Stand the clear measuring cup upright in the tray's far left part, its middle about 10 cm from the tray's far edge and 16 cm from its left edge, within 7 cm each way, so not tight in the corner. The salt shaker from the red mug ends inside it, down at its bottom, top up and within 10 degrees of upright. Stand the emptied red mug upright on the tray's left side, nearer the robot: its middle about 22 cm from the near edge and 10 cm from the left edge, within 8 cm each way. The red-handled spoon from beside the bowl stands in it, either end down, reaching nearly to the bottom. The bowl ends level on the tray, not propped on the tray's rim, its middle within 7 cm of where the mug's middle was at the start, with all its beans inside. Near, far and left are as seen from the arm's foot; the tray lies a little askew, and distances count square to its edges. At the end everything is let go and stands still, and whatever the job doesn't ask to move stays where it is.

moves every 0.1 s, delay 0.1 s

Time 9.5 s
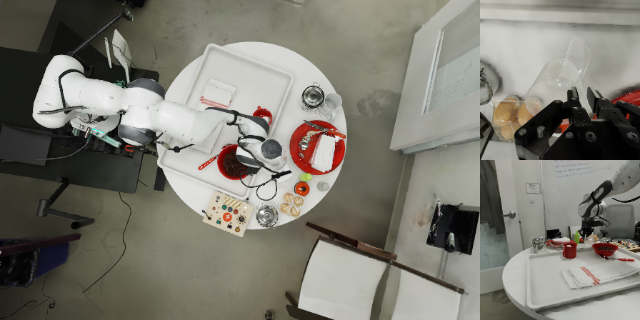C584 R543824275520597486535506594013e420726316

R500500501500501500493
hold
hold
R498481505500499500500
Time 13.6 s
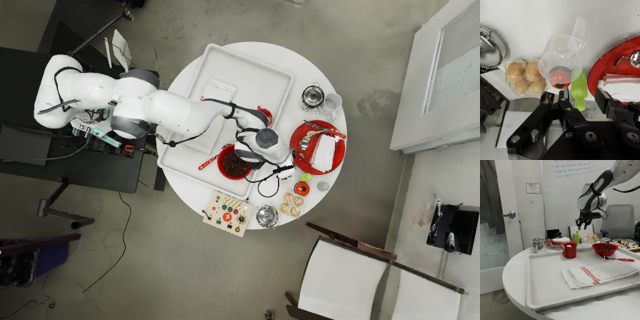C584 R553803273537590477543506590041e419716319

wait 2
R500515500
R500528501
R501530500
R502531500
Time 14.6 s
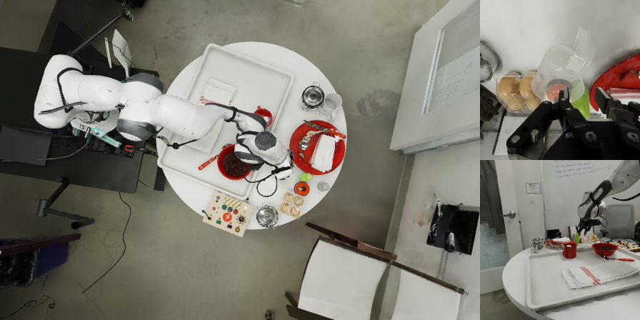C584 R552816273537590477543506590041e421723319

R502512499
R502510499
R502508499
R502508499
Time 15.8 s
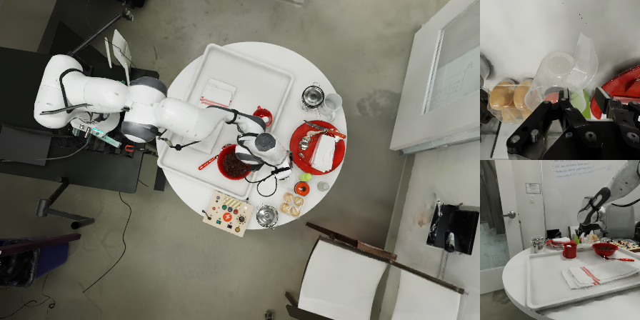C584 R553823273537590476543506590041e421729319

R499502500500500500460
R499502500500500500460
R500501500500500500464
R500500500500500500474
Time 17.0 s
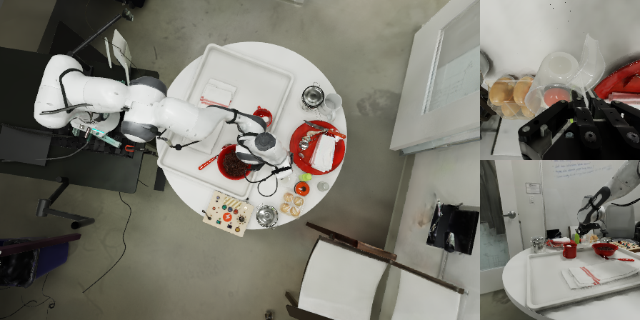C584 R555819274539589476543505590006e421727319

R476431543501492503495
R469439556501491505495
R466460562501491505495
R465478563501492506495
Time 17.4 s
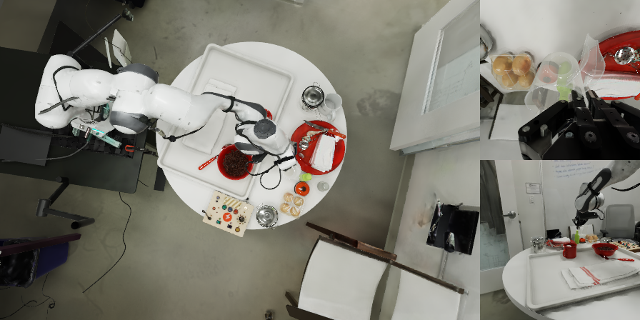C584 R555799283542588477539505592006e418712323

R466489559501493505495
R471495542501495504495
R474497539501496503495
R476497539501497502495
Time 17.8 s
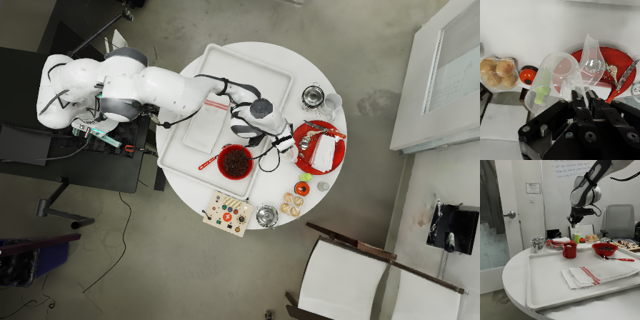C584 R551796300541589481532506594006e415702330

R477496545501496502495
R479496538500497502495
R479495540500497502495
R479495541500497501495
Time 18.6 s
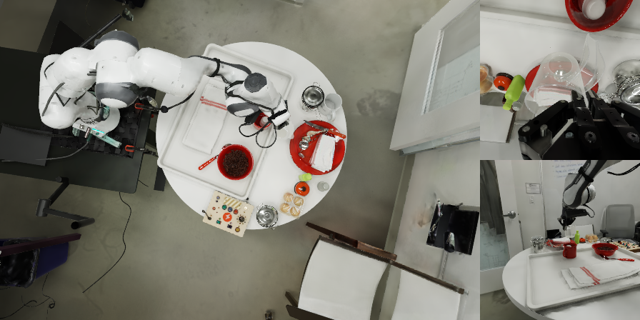C584 R548796324542589484526505596006e412696339

R479494542499497501495
R480495534499497502495
R480495536500497502495
R480495537500497502495
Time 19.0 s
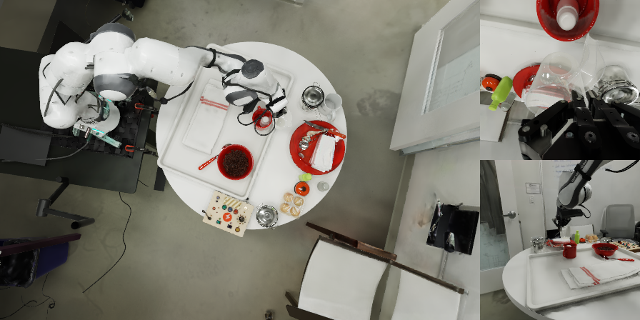C584 R546796336542589485523505597006e411695344

R480495541500497501495
R481495533
R481495535499497501495
R481495536499497501495
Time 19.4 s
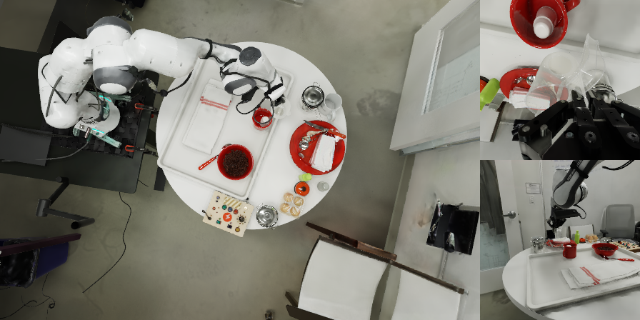C584 R545796348543589486521505598006e410694348

R480495540499497501495
R481495532499497502495
R481498533499497502495
R481501534499497502495
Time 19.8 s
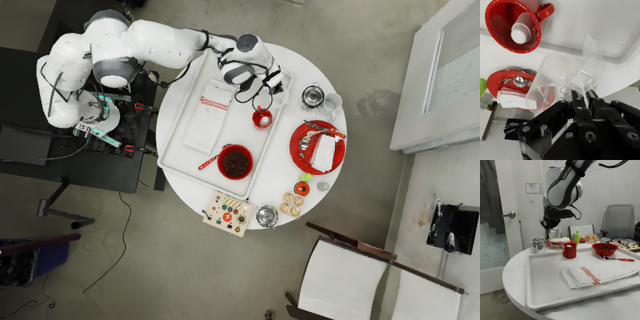C584 R543796359544589487518505598006e409694352

R480504538499497502495
R482503529499498502495
R485516522
R487529514499499502495
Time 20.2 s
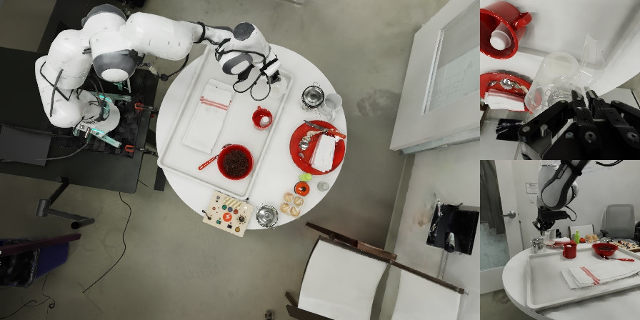C584 R541797372544589489515505599006e408694357

R490540511
R492534507
R495533504
R498528502
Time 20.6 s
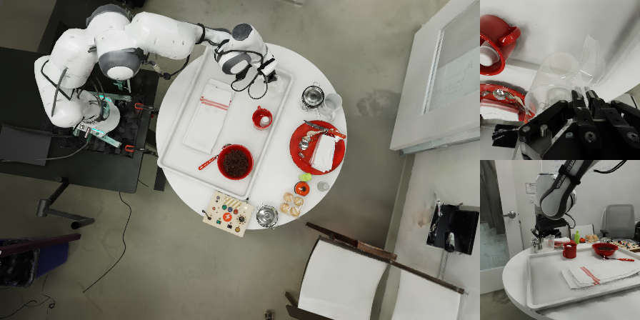C584 R538807375542590489515505599006e410698359

R499525501
R500522501
R501519501
R501515502
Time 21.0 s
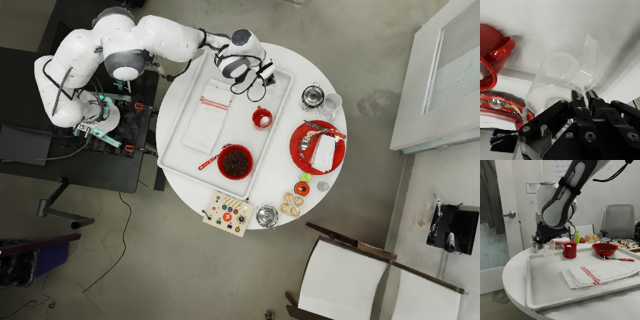C584 R537815375542590489515505599006e412702360

R501512502
R501510502
R501506501
R501506501
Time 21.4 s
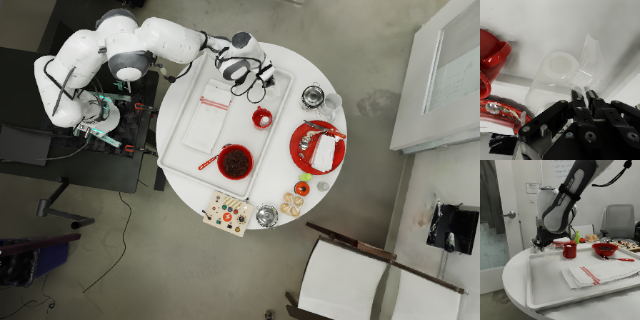C584 R537819375542590489515505599006e413704361

R501507501
R501505501
R500504502
R500502502
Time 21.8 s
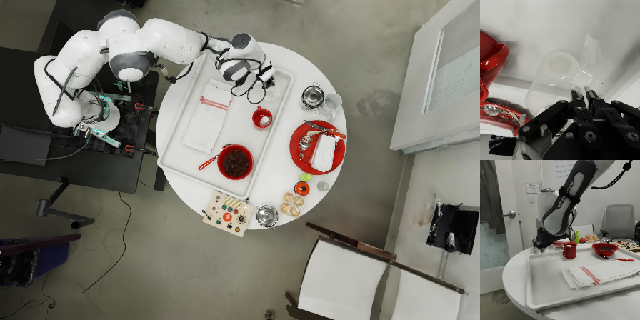C584 R538821375542590489515505599006e414705361

hold
hold
R500500501
hold
R500501500500499500538
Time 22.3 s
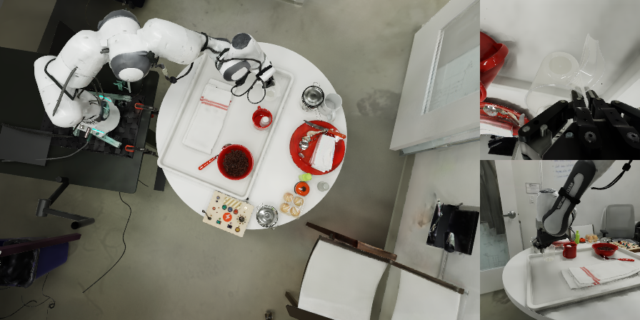C584 R538821376542590489514505599006e414706361

R500502500500499500538
R500502500500499500535
R500501500500499500525
R500501500500500500516
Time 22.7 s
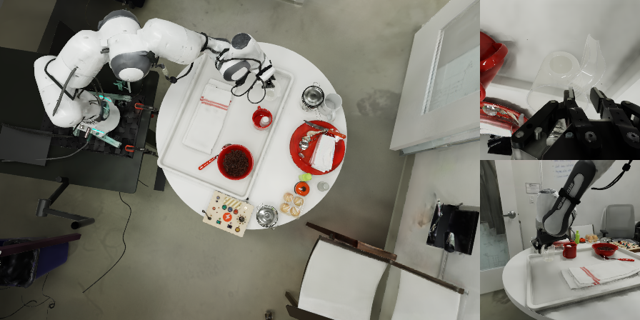C584 R538822376543590489514506599027e414706361

R500500499500500500507
hold
hold
R500482500
R500464500
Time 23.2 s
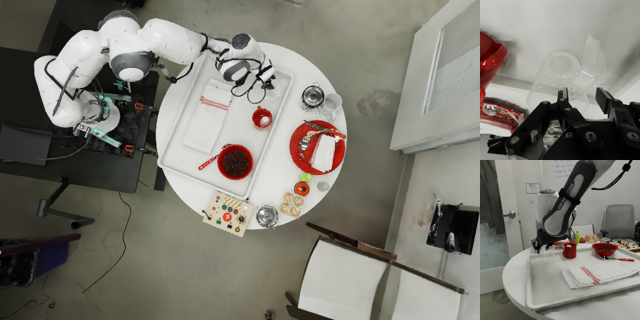C584 R538822376543590489514506599043e414706361

R497445494500500503500
R492431487500500506500
R485443473502499512500
R479461463504498517500
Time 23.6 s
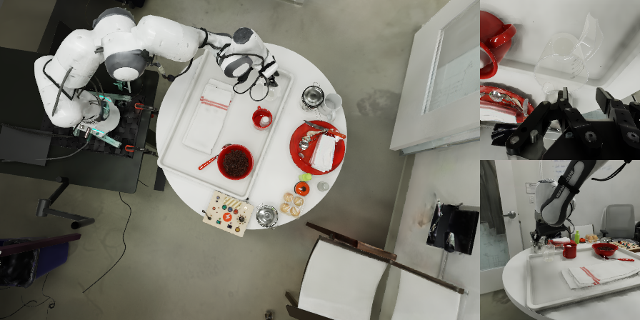C584 R541811375544589488515506599043e412702360

R476479461505498519500
R475491460506497520500
R476495463507497521500
R478495470507497520500
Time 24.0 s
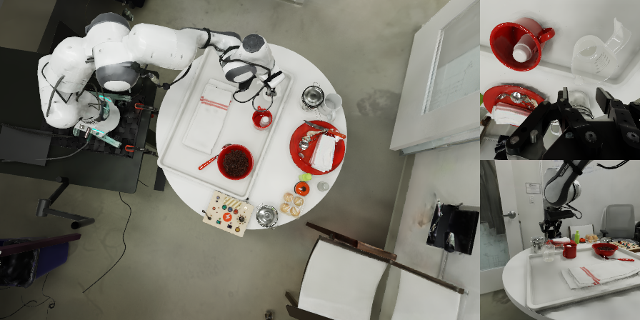C584 R538801361531594490514506599043e410695350

R481494470507497519500
R483495471507496518500
R485498473508496517500
R489500485507497513500
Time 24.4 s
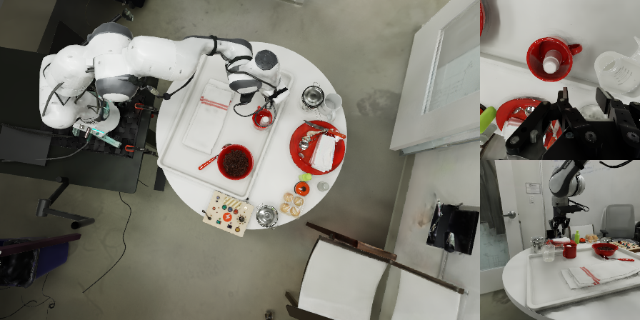C584 R531800345512599493513505599043e411695342

R492506490507497509500
R493510495506498507500
R493512497505498505500
R493510498505498505500
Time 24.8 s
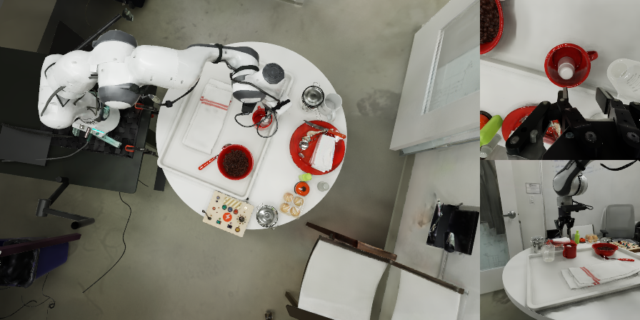C584 R530801338505600495512504599043e413697338

R493508499505498504500
R494505501505498504500
R494503502505498503500
R494503503505498503500
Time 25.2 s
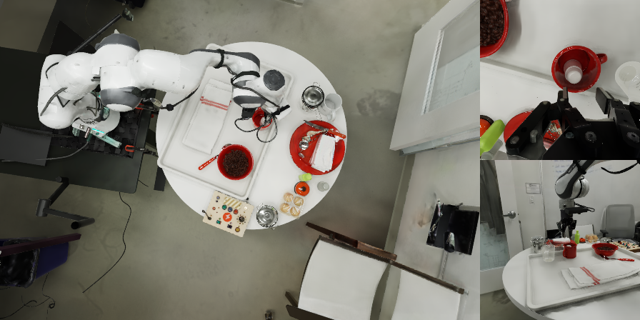C584 R529805334503600495512504599043e414699337

R494503503505498503500
R493503503506498503500
R494502505506498503500
R494501507505498503500
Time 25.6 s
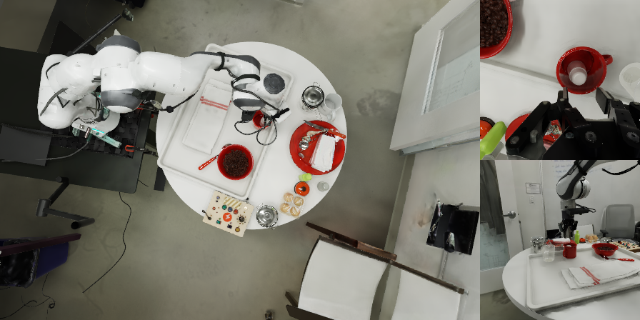C584 R528806332502600496512504599043e414699336

R495499509505498503500
R495499511505498503500
R495498511505498503500
R495498511505498503500
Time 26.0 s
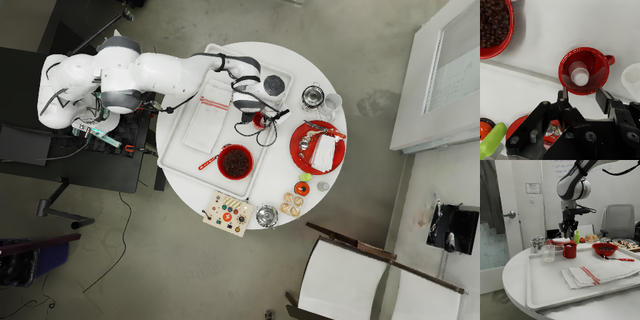C584 R528806331502600496511503599043e414699335

R497498509504498502500
R498499505
R499500502
hold
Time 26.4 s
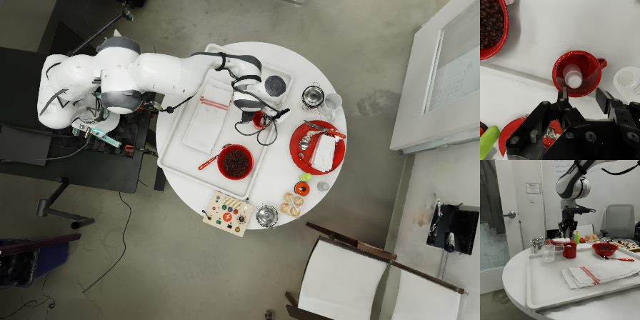C584 R527806334500600500509500600043e414699335

hold
hold
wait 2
R498512499500504500500
R497523498500507500500
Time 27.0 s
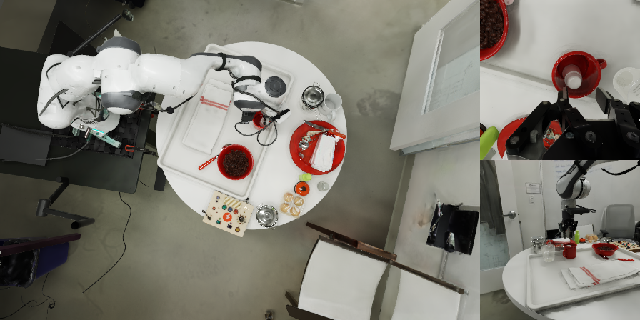C584 R527806334499600501509499600043e414700335

R497523497499508499500
R499526497499507499500
R500524497499505498500
R501522497499504498500
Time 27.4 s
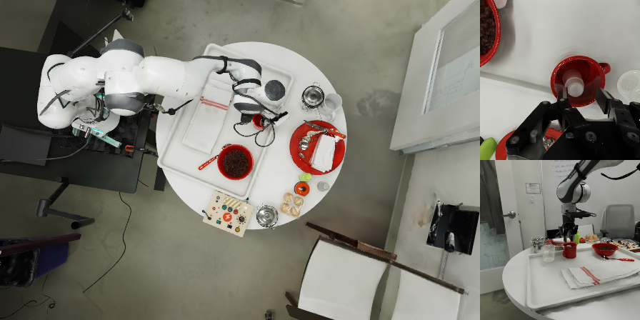C584 R526813334498600502513499599043e416702335

R502519497498504498500
R502515497498504498500
R503512497498503497500
R503510497498503497500
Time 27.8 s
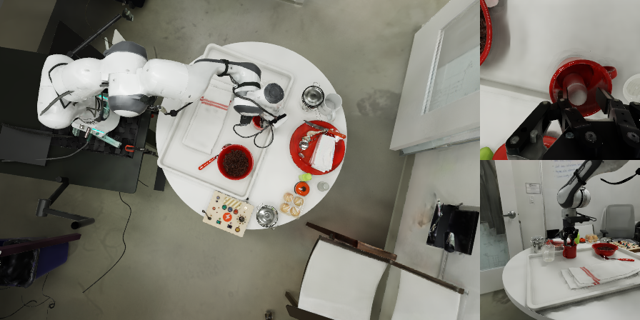C584 R525818334497600502514499599043e417705334

R503510497498503497500
R502510497498503498500
R502508497498503498500
R503505497498503498500
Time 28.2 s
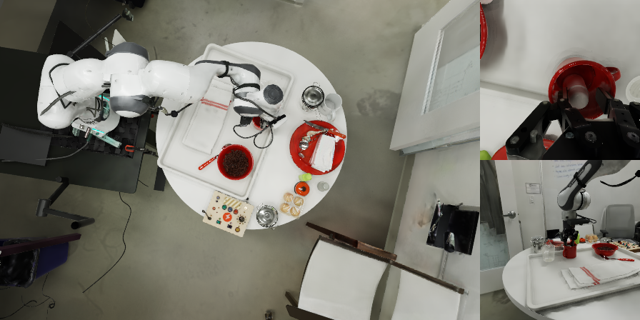C584 R525821334498600502514498599043e417706334

R504503497498503497500
R504501497498503497500
R504501497498503497500
R503501497498503498500
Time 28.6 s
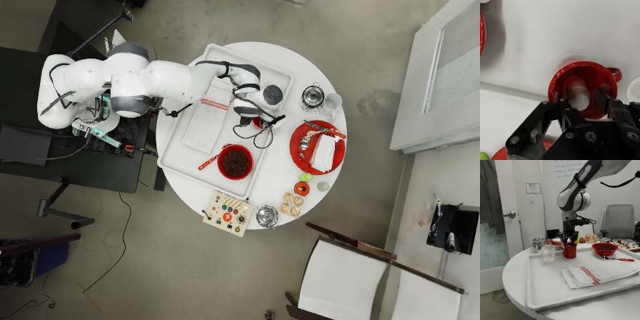C584 R526822334498600502514498599043e418707334

R501502497498502498500
R500502498
R498502500
R497501500
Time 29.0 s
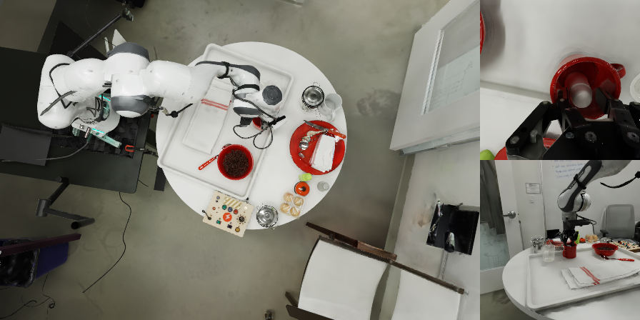C584 R527822333500600501517499599043e418707335

R497500500
R498499499500500500460
R498499499500500500460
R498498499500500501461
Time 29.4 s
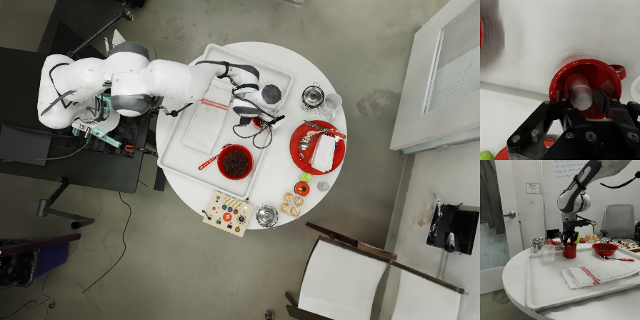C584 R526823333500600500517500599037e418707335

R498498499500500501465
R498498500500500501465
R498498499500500501465
R498498499
R498498500
R498498500
R498498500
R498498500
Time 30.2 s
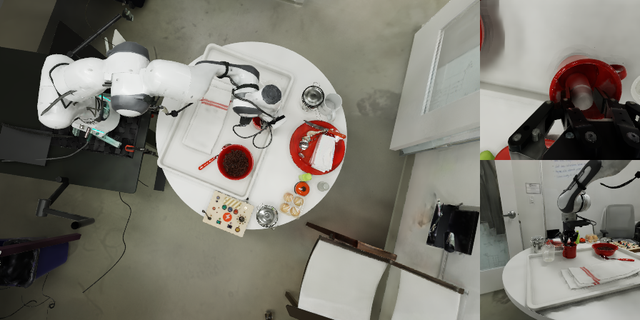C584 R526823333500600500517500599036e418707335

R499499500
hold
hold
hold
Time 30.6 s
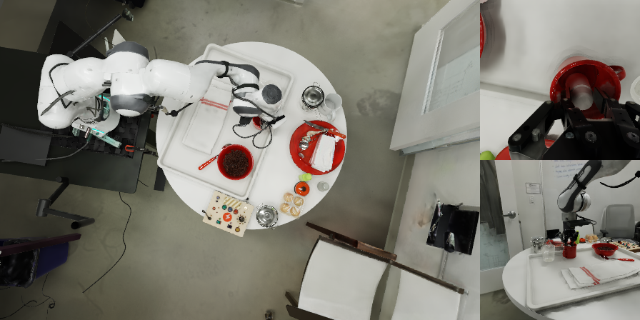C584 R526822333499600500517500599036e417706335

hold
R495485501
R489470502
R489450502
R490436502
R494432509
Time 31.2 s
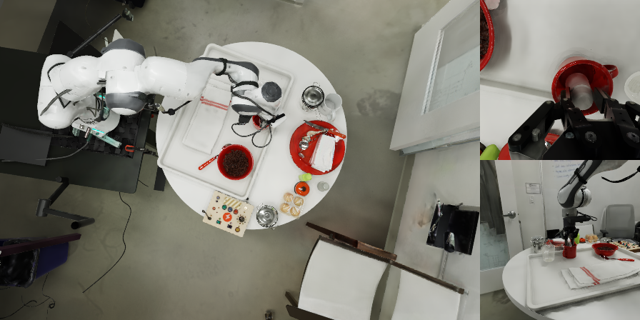C584 R525815333500600500517500599036e415701335

R497436517
R502460531500501500490
R508482542500502500490
R512499546
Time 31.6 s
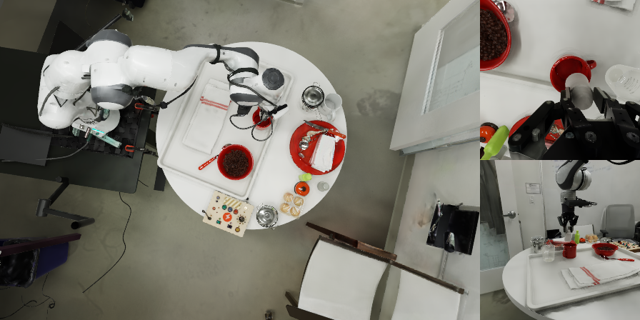C584 R524796338500600500518500598036e410693337

R517507548500502500490
R521510546500503499490
R524510542
R522509530
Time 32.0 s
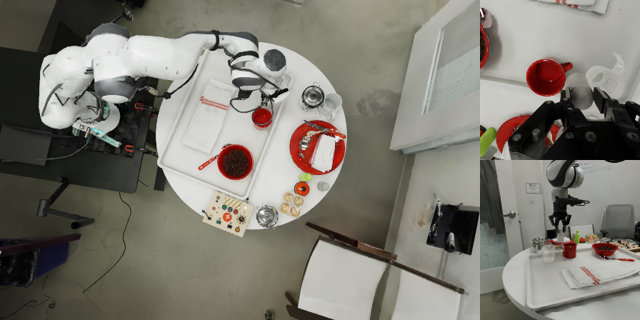C584 R526795352499600500520500598036e411694342

R521509526
R520508522500501499490
R519507521
R518507520500501499490
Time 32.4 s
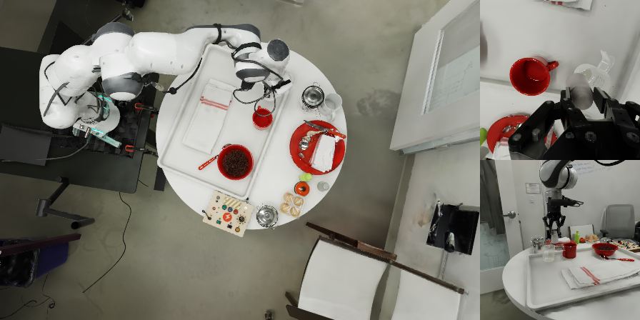C584 R529796359499600501522500598036e413698345

R516507518
R515507516
R514506514500501500490
R514506514
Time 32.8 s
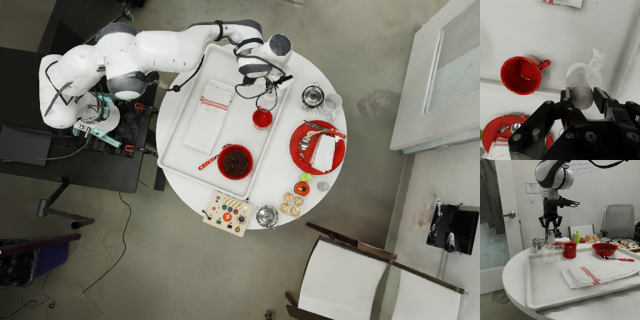C584 R530796364499600501523500597036e415701347

R514506514
R513507513
R512507511
R511507508
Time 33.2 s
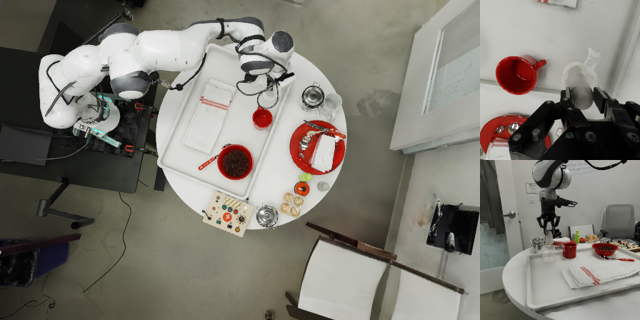C584 R532796366499600501524500597036e416704348

R510506506
R509506505
R508506505
R508506505
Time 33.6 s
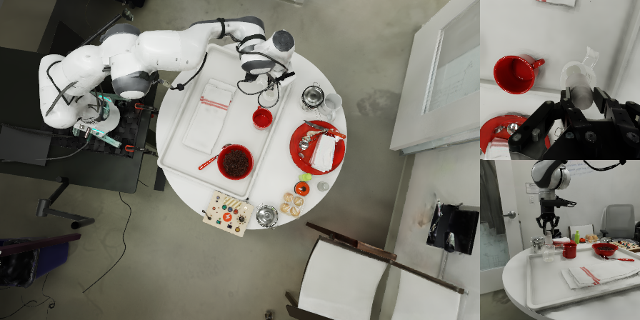C584 R532796367499600501524500597036e416705348

R508505505
R507502504
R505500502
R503498501
